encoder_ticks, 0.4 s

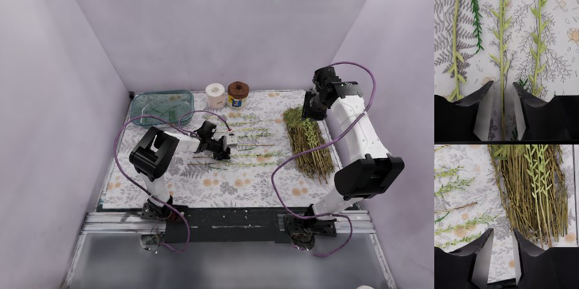R joints 7 97 102 -65 8 14, 382 -268 229, 51 -8 -86, -14 -99 1, 25. L joints -27 104 48 3 44 41, 295 44 19, 9 -82 -57, -99 -12 1, 25. Camera -145 41 850, 51 7 -86, 9 -100 -3
2132,3156,3208,1306,2135,2203,25,1744,3226,2593,2087,2547,2512,25

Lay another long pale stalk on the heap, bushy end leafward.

2132,3156,3208,1305,2135,2203,26,1742,3234,2588,2111,2537,2493,26
